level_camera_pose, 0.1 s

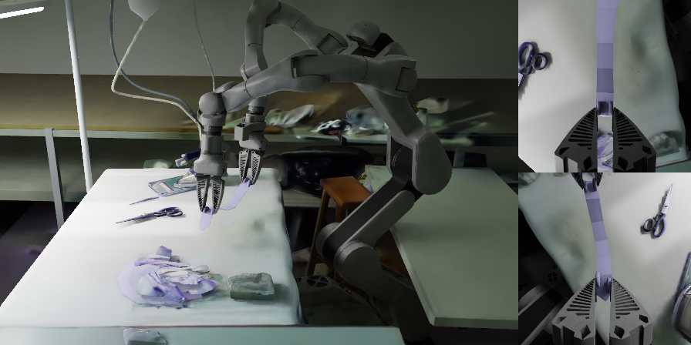R -38 711 1877, -11 98 -16, -83 0 56, 33. L -160 717 1630, -7 98 -19, 92 -1 -38, 35. Camera 826, 0 34 94, 100 0 0
R490678719489598484417500556033 L460679658493598481592499462035

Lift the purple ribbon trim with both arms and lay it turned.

R483680720492598483410500543027 L461679653495598479597500477030
